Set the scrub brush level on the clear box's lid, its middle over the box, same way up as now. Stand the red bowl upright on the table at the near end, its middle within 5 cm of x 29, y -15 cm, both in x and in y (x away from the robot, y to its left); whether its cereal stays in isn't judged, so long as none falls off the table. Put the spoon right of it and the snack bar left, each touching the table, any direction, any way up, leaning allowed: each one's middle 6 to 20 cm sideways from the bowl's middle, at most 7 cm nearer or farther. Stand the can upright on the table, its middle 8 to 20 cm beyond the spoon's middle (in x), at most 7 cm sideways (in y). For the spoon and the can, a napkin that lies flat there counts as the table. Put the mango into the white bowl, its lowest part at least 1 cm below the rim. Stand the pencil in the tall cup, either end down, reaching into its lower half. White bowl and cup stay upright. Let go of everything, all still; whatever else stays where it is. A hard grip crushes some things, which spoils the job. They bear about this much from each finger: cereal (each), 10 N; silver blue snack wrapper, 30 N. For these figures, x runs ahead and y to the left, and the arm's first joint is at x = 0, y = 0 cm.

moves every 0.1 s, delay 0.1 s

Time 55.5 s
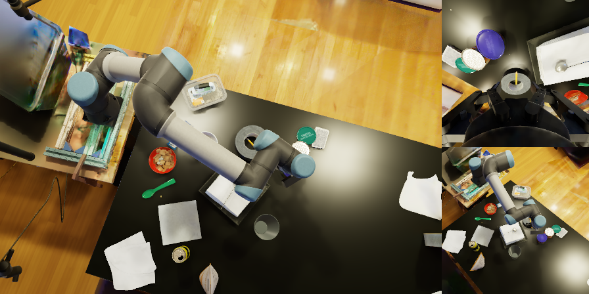C575 R543811315483594530414500450070

R500504500
R500503500
hold
hold
hold
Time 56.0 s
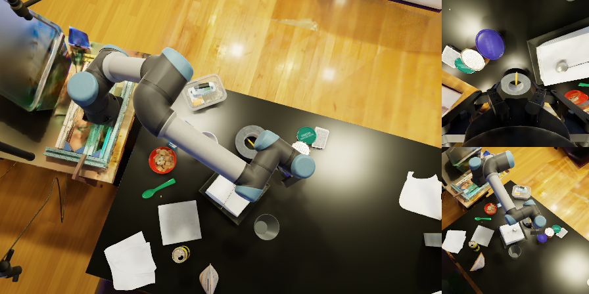C575 R543812315483594530414500450070

R498514503
R493542512
R486567521
R485563522
R491534513
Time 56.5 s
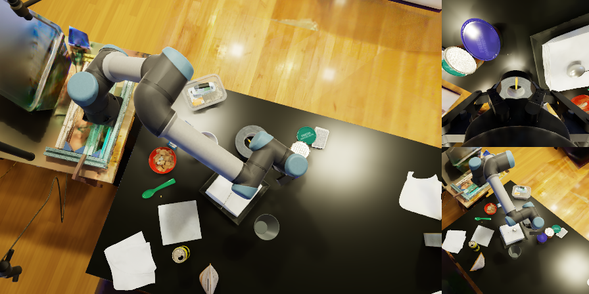C575 R540827320483594530414500450070

R497510505
hold
hold
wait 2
R500500501500500501460
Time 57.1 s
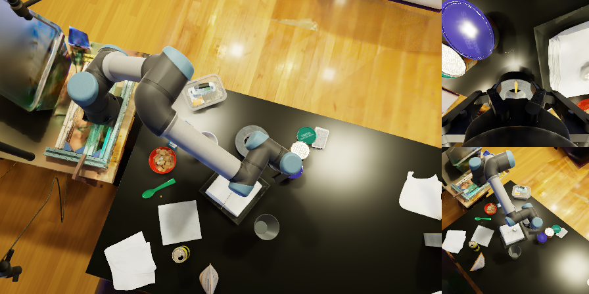C575 R538833322483594530414500450070

R500499500500500501460
R500499500500500500460
R500499500500500500460
R500499500500500500462
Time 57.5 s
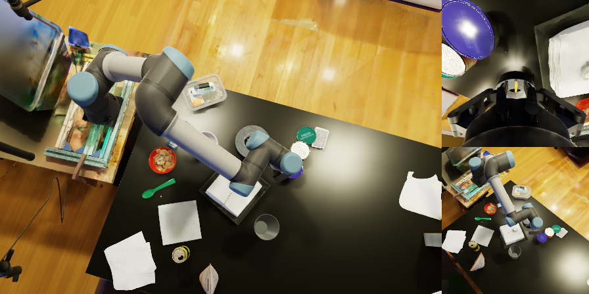C575 R538833322482594530414500450033

R500498499500500500472
R500499499500500500487
R500499499500500500493
R500499499500500500493
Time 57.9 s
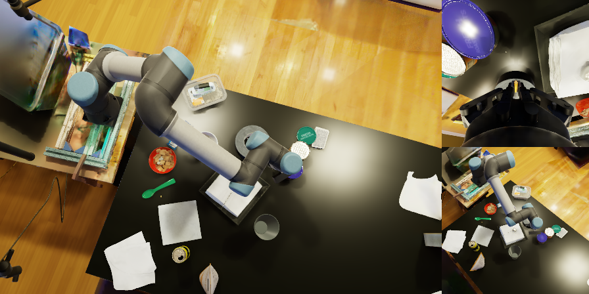C575 R538832322482594530414500450007

R500500500500500500493
R501494498
R502488497
R503483495
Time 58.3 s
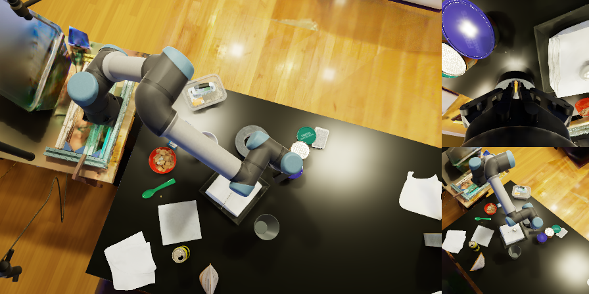C575 R538831322482594530414500450007

R503482495
R503485495
R503485496
R503483495
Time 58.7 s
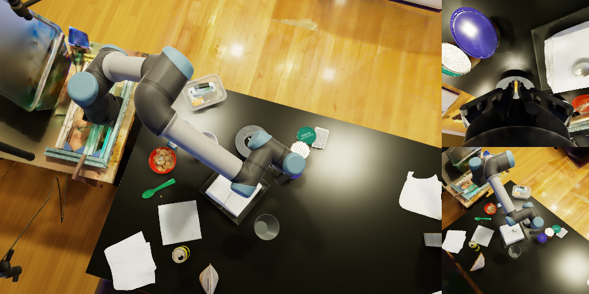C575 R539827321482594530414499450007

R503480494
R503480494
R503484496
R502484497
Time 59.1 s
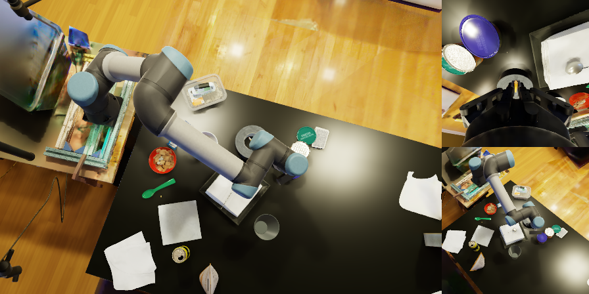C575 R540822319482593530414499450007

R502482498
R501482498
R501488499
R501494499
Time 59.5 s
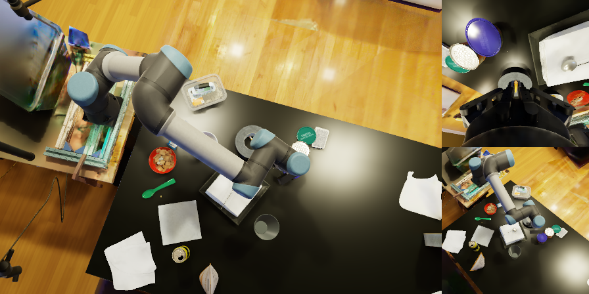C575 R540818319482593530414499450007

R501496499
R501496499
R501496499
R501496499
R500497499
hold
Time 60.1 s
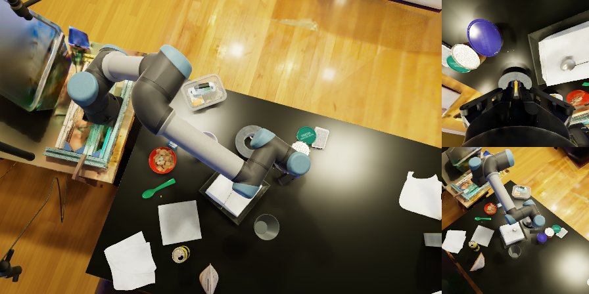C575 R540817319482594530414500450007

hold
hold
hold
R501495491497501499493
R504483468488504498493
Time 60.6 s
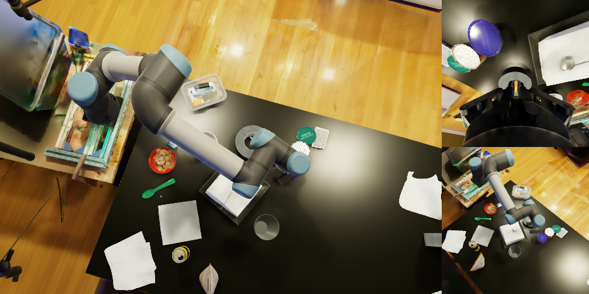C575 R540817318482594530414500450007

R507462435477509497493
R508439405467516495493
R505415385461522493493
R498397379457526490493
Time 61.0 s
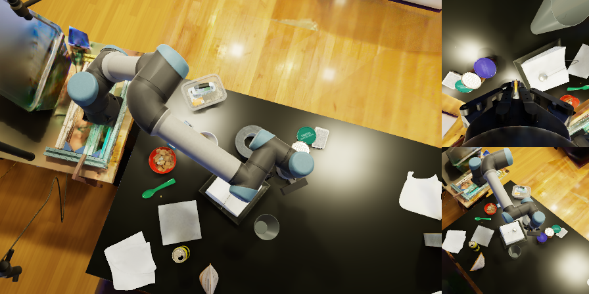C575 R542802294488599503408490463007

R496429423472517493493
R490425431473518491493
R485421435474519490493
R480403425470523488493
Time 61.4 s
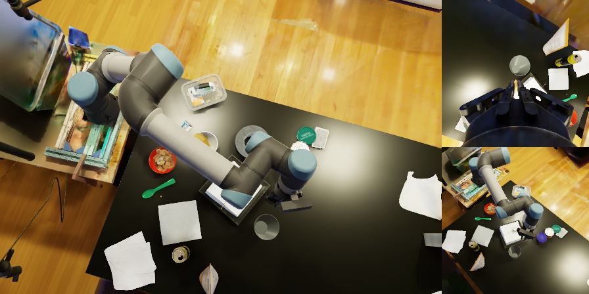C575 R540773263494594466401491491007

R484434453480516492493
R492469480491507496493
R498492495498502499493
hold
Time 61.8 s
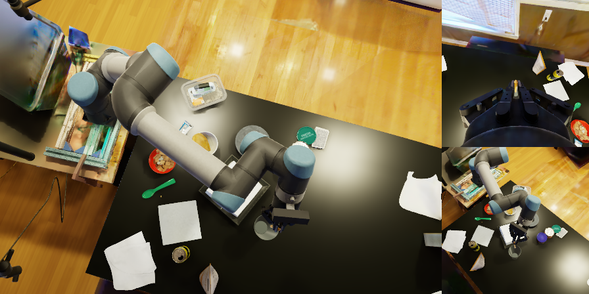C575 R535751247495584446400500510007

hold
R500503500
R500503500
R500502500
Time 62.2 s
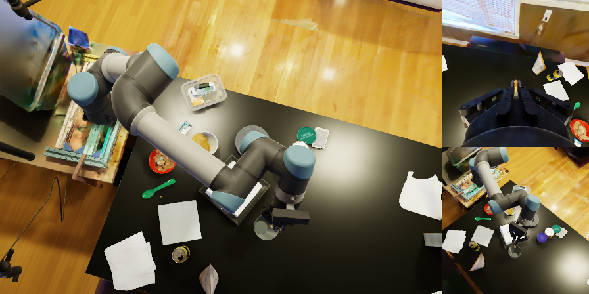C575 R535751247495584446400500510007

hold
hold
R502510499
R505532496
R508563494
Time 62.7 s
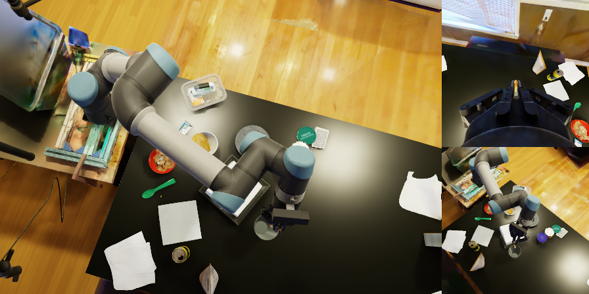C575 R535753247495584446400500510007

R508591494
R505607497
R500611501
R494604505
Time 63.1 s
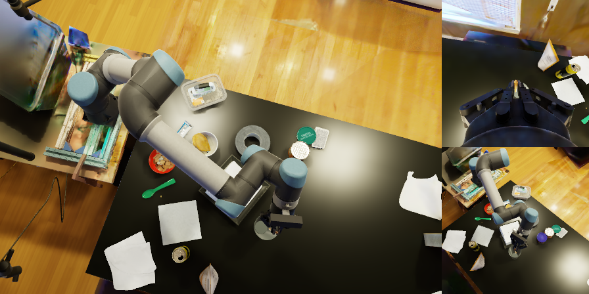C575 R538783245495584446400500510007

R491586507
R492557507
R496528504
R498510502
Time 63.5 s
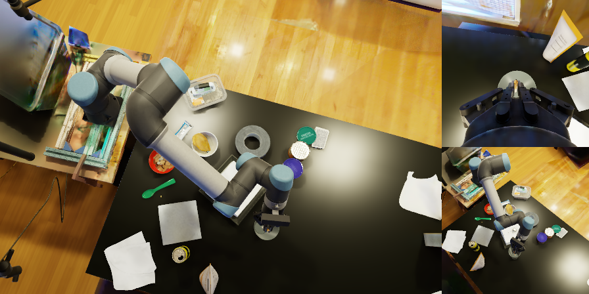C575 R535809247495584446400500510007

R499505501
R499505501
R500504501
R500504501
R500503501
hold
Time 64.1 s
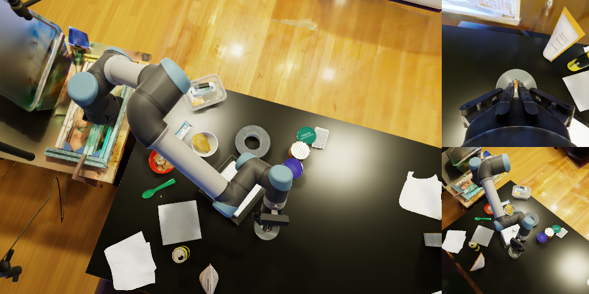C575 R535811247495584446400500510007

hold
hold
R500500500500500500540
R500500500500500500540
R500494502500500500540
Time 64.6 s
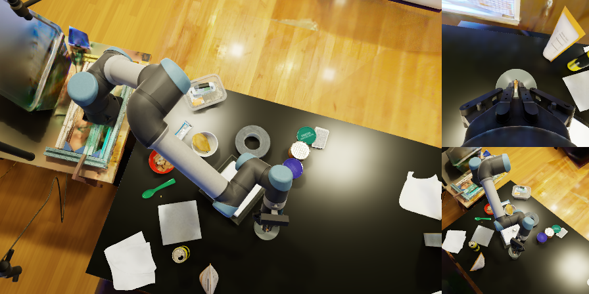C575 R535811247495584446400500510020

R500488504500500500540
R501483505500500500540
R501481505499500500533
R501479504499500499520
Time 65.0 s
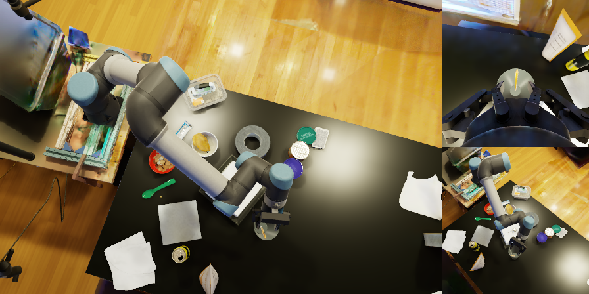C575 R535808249494585447400499510068

R501478504499500499509
R501484502
R501490501
R501493499
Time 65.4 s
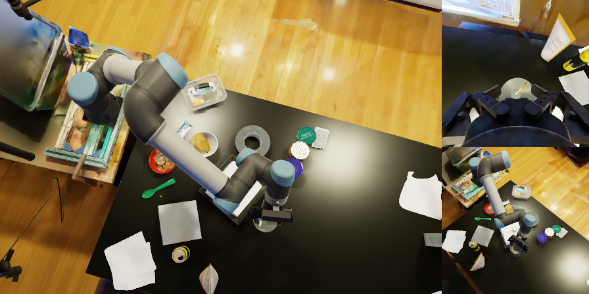C575 R535805250494584447400499510077

R501493499
R501493499
R500494500
R500496500
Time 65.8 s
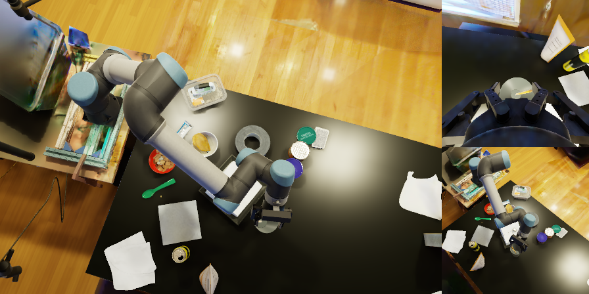C575 R535804250494584446400500510077

R500497500
hold
hold
hold
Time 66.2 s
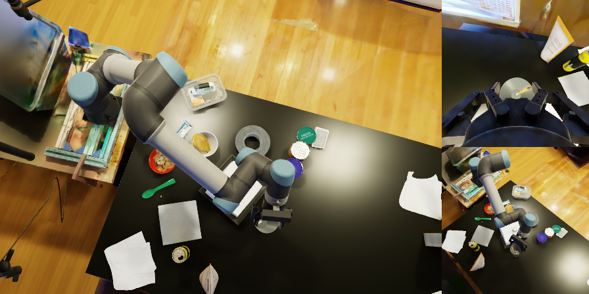C575 R535803250495584446400500510077

R489499492502502500500
R459498472508506500500
R416496448516512499500
R377494435524518496500
R410495457517514497500
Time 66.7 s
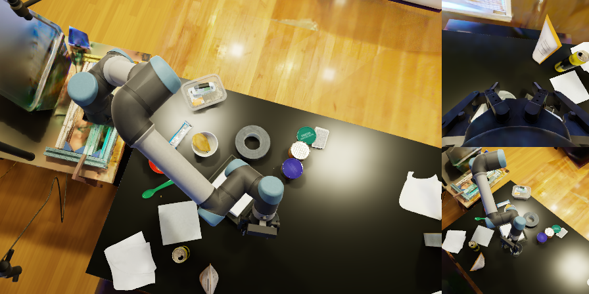C575 R517802238491590458402499519077

R401493465519516495500
R390491474520519493500
R401492476518517493500
R414490488515516492500
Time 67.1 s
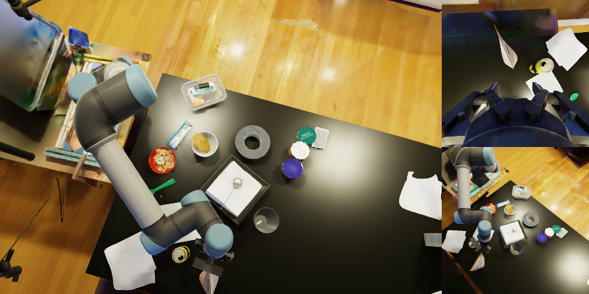C575 R479799225492598483408499540077

R428490495513514492500
R425490497513514492500
R467495500506506496500
R491501501
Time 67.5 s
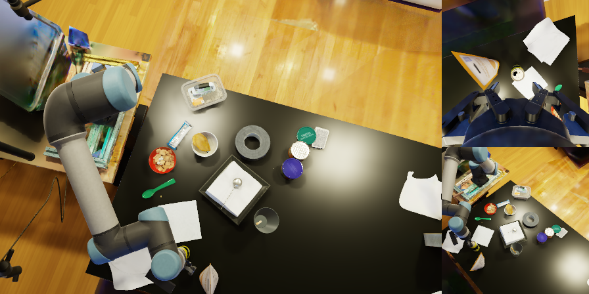C575 R454795223499600499416500554077

R499502500
R499502500
R499502500
R499502500
R499502500
R499502500
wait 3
R501519499
R501557498
R501590500
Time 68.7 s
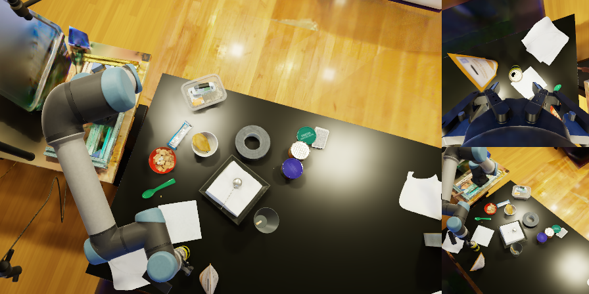C575 R453798223500600500416500554077

R500585504
R500546504
R500514502
hold
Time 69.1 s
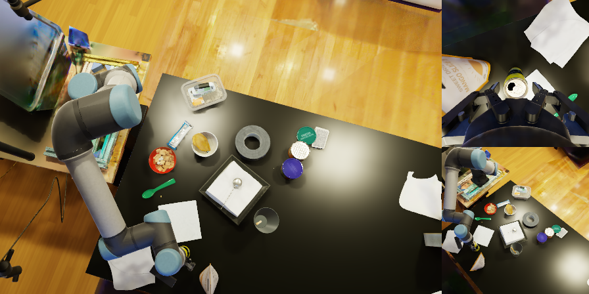C575 R453822223500600500416500554077

hold
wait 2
R501500500500500500460
R501500500500500500460
R501499500500500500460
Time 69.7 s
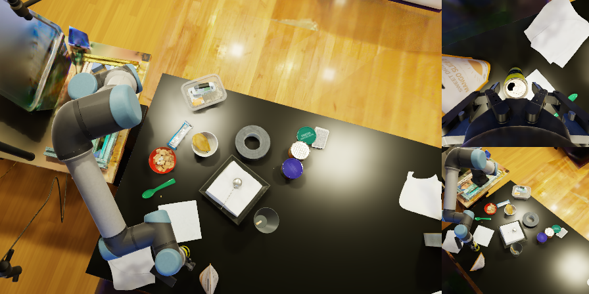C575 R453823224500600500416500554068

R501499500500500500460
R500493500500500500460
R500487500500500500460
R500484500500500500460
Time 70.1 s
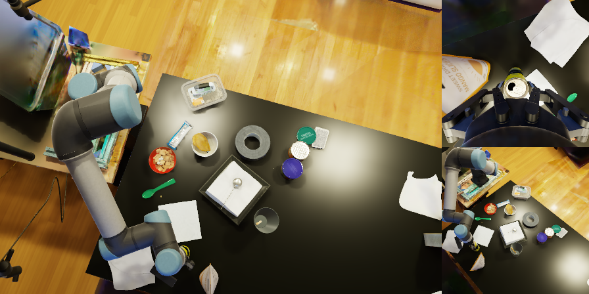C575 R453822224500600501416499554054

R501488499
R501492498
R501495498
R500495498
